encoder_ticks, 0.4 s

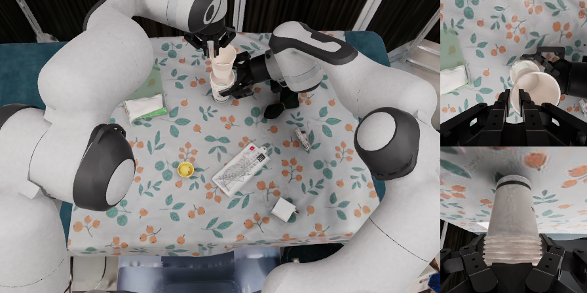R joints -38 58 45 -97 29 131 14, 654 -77 88, -2 86 -51, -100 -3 -2, 69. L joints -17 33 -9 -81 2 115 -72, 652 -44 240, -1 -5 -100, 3 -100 5, 13. Camera 30 -48 1080, 38 -2 -92, -1 -100 2
1614,2710,2565,947,2381,3543,2212,69,1853,2419,1951,1122,2072,3353,1230,13

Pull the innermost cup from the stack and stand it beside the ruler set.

1609,2706,2566,945,2378,3538,2212,85,1855,2325,1948,974,2060,3407,1226,14
